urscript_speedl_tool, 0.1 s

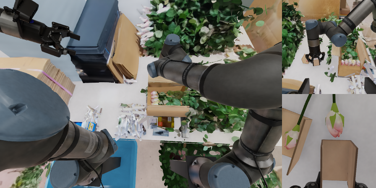R 110 738 528, -15 99 -3, 24 0 -97, 44. L -268 343 404, 87 50 3, 5 -1 -100, 88. Camera 761, -2 89 46, 100 3 0

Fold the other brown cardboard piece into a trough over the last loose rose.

speedl(in_tool([0.000, 0.000, 0.000, 0.00, 0.00, 0.00]), a=5) # right
rq_move(155) # right
speedl(in_tool([0.000, 0.000, 0.000, 0.00, 0.00, 0.00]), a=5) # left
rq_move(0) # left
